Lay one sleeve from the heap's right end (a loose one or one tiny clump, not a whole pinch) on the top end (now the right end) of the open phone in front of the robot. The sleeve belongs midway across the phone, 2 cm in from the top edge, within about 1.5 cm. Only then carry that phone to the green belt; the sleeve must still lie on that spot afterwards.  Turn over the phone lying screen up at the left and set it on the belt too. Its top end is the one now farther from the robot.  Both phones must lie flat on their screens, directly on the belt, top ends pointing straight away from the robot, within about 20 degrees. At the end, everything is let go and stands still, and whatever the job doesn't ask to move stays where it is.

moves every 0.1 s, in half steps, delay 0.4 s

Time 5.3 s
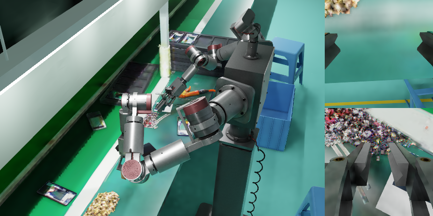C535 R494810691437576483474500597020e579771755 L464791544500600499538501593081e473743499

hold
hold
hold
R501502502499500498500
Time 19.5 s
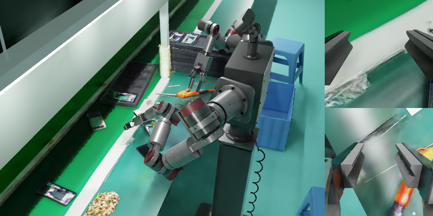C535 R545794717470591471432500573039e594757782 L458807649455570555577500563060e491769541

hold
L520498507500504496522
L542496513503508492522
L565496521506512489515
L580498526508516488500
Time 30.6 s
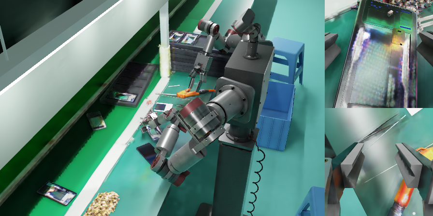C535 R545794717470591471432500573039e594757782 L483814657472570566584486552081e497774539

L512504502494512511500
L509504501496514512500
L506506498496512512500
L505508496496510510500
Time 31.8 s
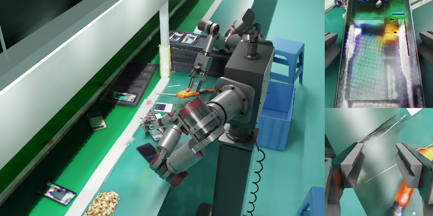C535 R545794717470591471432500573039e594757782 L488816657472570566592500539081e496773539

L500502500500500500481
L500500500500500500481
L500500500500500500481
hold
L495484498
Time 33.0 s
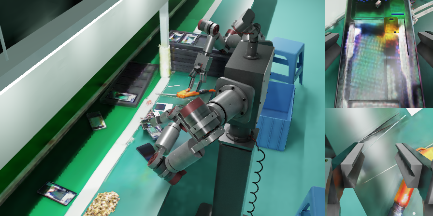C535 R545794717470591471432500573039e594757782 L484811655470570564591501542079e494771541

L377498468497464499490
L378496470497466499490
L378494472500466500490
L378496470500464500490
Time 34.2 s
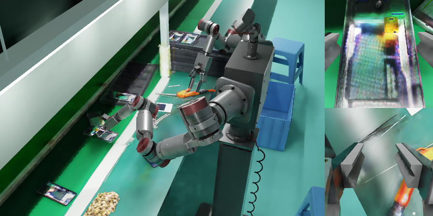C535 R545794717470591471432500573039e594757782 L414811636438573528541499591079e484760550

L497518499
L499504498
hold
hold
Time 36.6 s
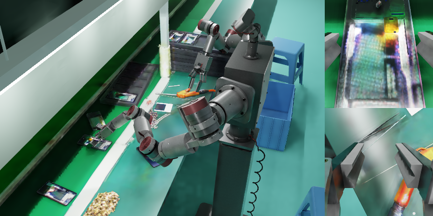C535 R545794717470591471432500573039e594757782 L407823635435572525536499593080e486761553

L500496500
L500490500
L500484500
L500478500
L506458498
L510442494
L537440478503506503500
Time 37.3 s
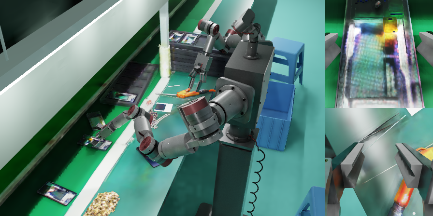C535 R545794717470591471432500573039e594757782 L407823636436572525536499593081e486761553

L560440467506510504500
L586466447509516505500
L603488434512520508500
L609502423512520508500
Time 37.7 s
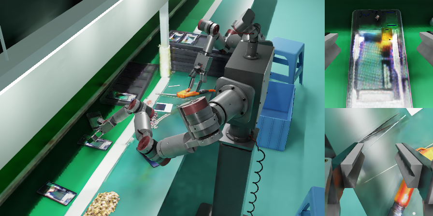C535 R545794717470591471432500573039e594757782 L410813635436572527537499593081e485761549

L613506423511522506500
L613510423510522504500
L613506423511520506500
L615506422510522509500
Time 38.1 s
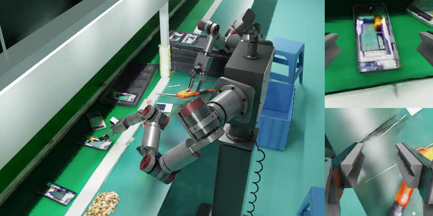C535 R545794717470591471432500573039e594757782 L429804625436565541549493587081e489768529

L618508424509522507500
L616514429509520505500
L615520433507520506500
L602532449502516504500
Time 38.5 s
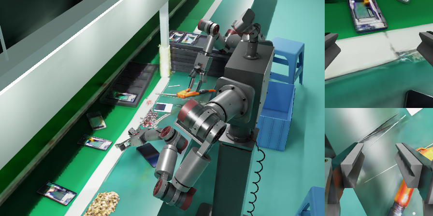C535 R545794717470591471432500573039e594757782 L452802612440556558563488577081e502771500

L590542465499510503500
L561536481
L546532492
L523516499
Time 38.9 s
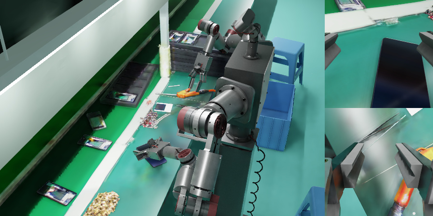C535 R545794717470591471432500573039e594757782 L476803599447547570574485566081e519761474

L506504500
hold
hold
L497508499
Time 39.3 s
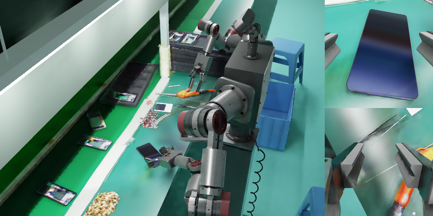C535 R545794717470591471432500573039e594757782 L487809596449547572576486563081e528757469

L495516498
L495512498
L497512499
L500514500
L503510501
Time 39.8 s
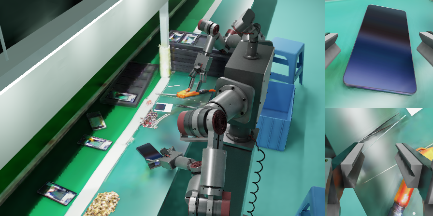C535 R545794717470591471432500573039e594757782 L488811596449547572576486564081e528757469

L503508503
L507504506
L509500507
L511500506500502500500
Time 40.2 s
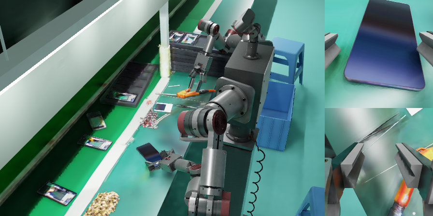C535 R545794717470591471432500573039e594757782 L487814595449547572576486563081e528758469

L511500506
L509502505496504506500
L509504505493506509500
L508506503493506509500
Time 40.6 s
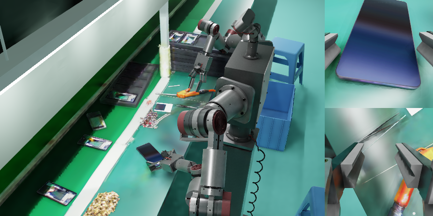C535 R545794717470591471432500573039e594757782 L489815596449547572576486563081e529759470

L507506501493506509500
L504504500493506509500
L503504501495506509500
L500502500498504505500e508498499
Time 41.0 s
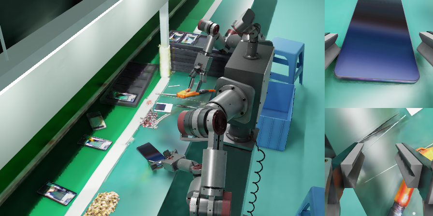C535 R545794717470591471432500573039e594757782 L491815597449547572579492561081e530760471

Le510498498
hold
hold
hold
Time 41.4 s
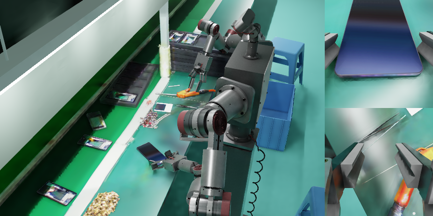C535 R545794717470591471432500573039e594757782 L492816598449547572582500558081e530760471

L500500500500500500478
L502500499500500500478
L502500499500500500481
L500500500500500500481
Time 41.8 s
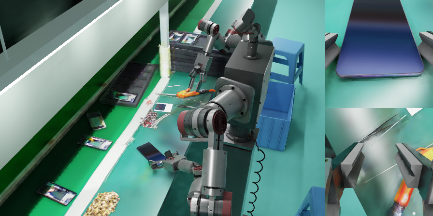C535 R545794717470591471432500573039e594757782 L491816597449547572582500557081e530760471

L500500500500500500481
hold
L500488500
L498476501500498500490
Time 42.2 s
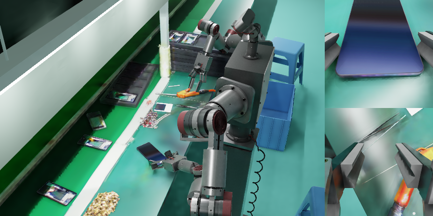C535 R545794717470591471432500573039e594757782 L492816597449547572582500557079e531760471

L480456499497498508490
L464438502495500515490
L445440503484508530490
L432450504474514547490
L419456507468516559490
L408464508460518566490
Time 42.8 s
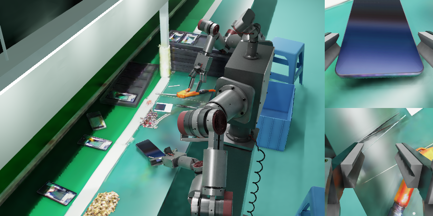C535 R545794717470591471432500573039e594757782 L490810598447546571582505557079e530760471

L398468509452518572490
L392470510444518575490
L385474510438516575490
L383478509432516578490
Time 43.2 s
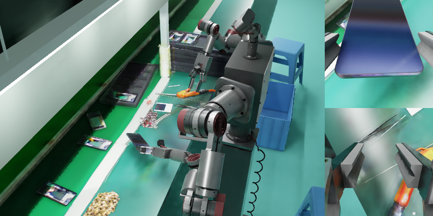C535 R545794717470591471432500573039e594757782 L474799598439540568577548541079e522762474

L383480511428514573490
L381484510423510571490
L385490510420510563490
L390490511419510555490
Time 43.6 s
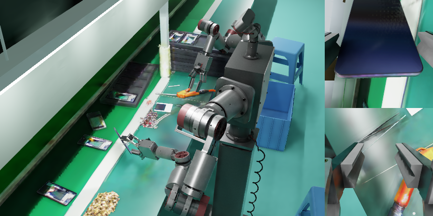C535 R545794717470591471432500573039e594757782 L452795600427532561538593497079e508764482

L397492512423510549490
L405498511425508544490
L417502508431508537490
L425504507438508532490e453472548
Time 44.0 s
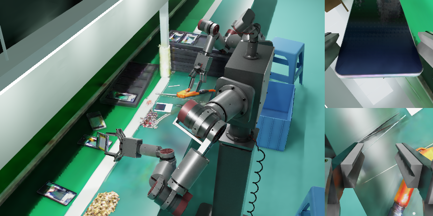C535 R545794717470591471432500573039e594757782 L428795601418527551488578439079e494762493

L442508506452506524506e465478540
L456510507465504519500
L484526502479502502500
L507540497489500485500
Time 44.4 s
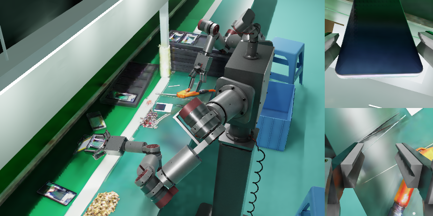C535 R545794717470591471432500573039e594757782 L409797602413527541465525410079e484758503

L522544491488500466500
L530542488483498453500
L528536489481498447500
L526536489479498444500
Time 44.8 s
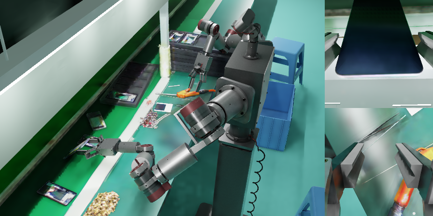C535 R545794717470591471432500573039e594757782 L402802602412530536462499408079e479755508

L521526493482498445500
L520524496482498445500
L514518498483496449500
L513514501484496455500
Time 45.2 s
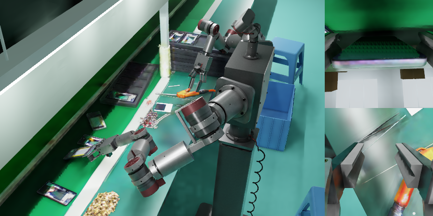C535 R545794717470591471432500573039e594757782 L409813600429564530461499408079e474748510

L510510504488498466500
L507506506491498473500
L504504505497498486500e494480533
L501498508
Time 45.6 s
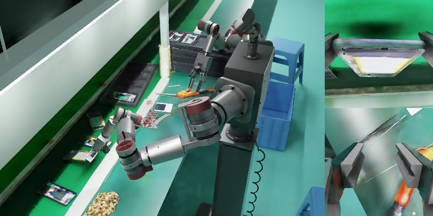C535 R545794717470591471432500573039e594757782 L413820596459590516461499408080e466737520

hold
hold
hold
L502506499
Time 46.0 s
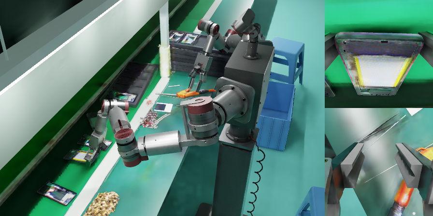C535 R545794717470591471432500573039e594757782 L415822597474596511462501407079e464732530

L502512499
L502514499
L504516498
L502512499
L501510497
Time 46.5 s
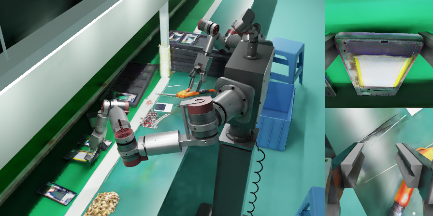C535 R545794717470591471432500573039e594757782 L415822598474596511462501408079e464732529

L502506499
L502504499
L500502500499500498514
hold
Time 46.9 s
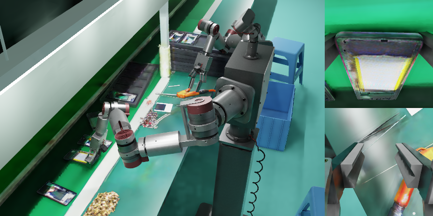C535 R545794717470591471432500573039e594757782 L415824597474596512462501408079e465733529

hold
hold
hold
hold
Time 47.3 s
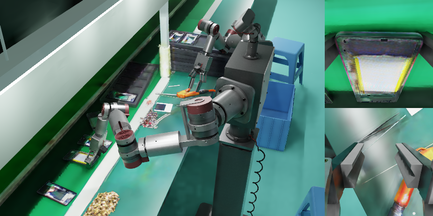C535 R545794717470591471432500573039e594757782 L415825597475596511462501407080e465734529

L500496500
L500490500
L500484500
L500478500
L506464498
L513452495
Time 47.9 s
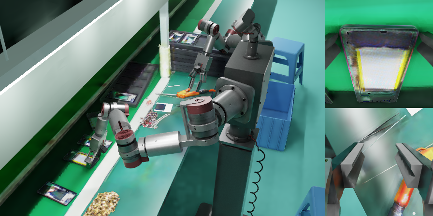C535 R545794717470591471432500573039e594757782 L415825597475596511462501407081e465733529

L526440489
L539434484
L545440479
L548450476
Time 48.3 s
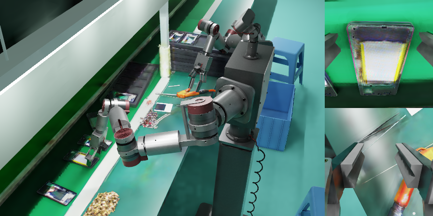C535 R545794717470591471432500573039e594757782 L417819597475596511462501408081e464731528

L544462480
L536472483
L518486491
L504496498
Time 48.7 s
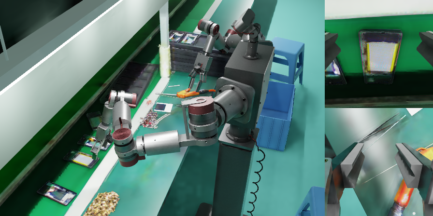C535 R545794717470591471432500573039e594757782 L426807594475596511462501407081e463727522

hold
hold
hold
hold
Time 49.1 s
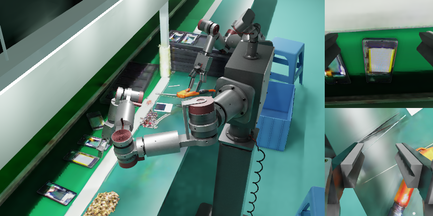C535 R545794717470591471432500573039e594757782 L432802591475596511462501408081e463726519

hold
hold
hold
hold
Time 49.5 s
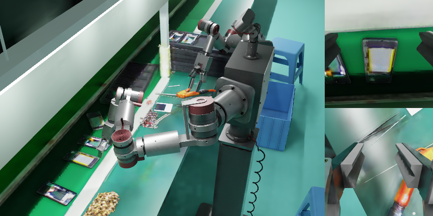C535 R545794717470591471432500573039e594757782 L432802591475596511462501408081e463725519

hold
hold
hold
hold
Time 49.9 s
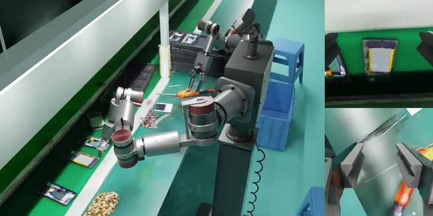C535 R545794717470591471432500573039e594757782 L432802591475596511462501408081e463725519

done
